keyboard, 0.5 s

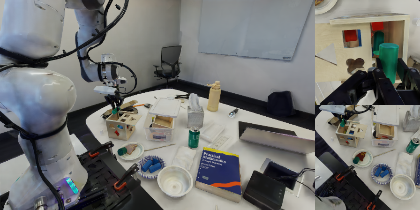R -279 458 889, -1 100 1, -94 -1 34, 28. Camera 649, -1 44 90, 100 2 0

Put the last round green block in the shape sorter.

> a1 f11 w1 x28
